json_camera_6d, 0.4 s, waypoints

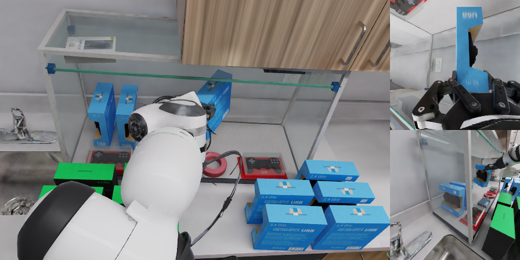R 27 -87 985, 48 -23 85, -84 -39 37, 56. Camera 923, 10 -70 -71
{"arm": {"position": [0.027, -0.087, 0.985], "rotation": [-0.245, 0.892, 0.380, -0.845, -0.389, 0.368], "gripper": 0.056}}

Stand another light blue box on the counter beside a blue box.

{"arm": {"position": [0.103, -0.042, 0.964], "rotation": [-0.390, 0.817, 0.426, -0.529, -0.577, 0.623], "gripper": 0.016}}
